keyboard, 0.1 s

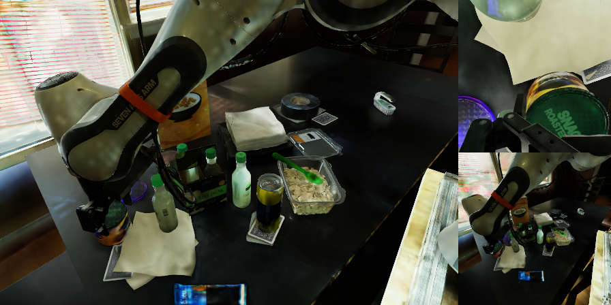R -282 500 421, 1 100 1, -29 1 -96, 88. Camera 560, -2 60 80, 100 4 0

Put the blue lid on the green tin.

> d1 r5
